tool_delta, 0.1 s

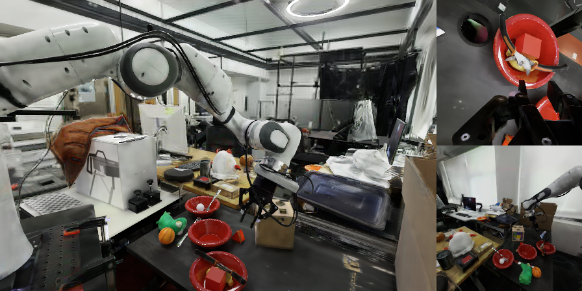R 97 382 611, -46 83 -31, -89 -40 23, 33. Camera 564, 0 21 98, 100 -1 0

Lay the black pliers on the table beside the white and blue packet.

R501478505500503496500
